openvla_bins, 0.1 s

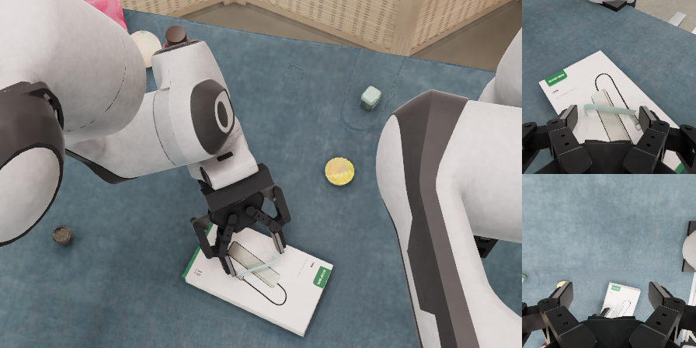R 227 36 750, -1 43 90, -17 89 -42, 85. L -9 122 994, 30 87 39, -90 40 -19, 71. Camera 1003, 0 -40 -91

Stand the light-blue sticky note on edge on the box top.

128 128 128 128 128 128 255 128 128 128 128 128 128 212
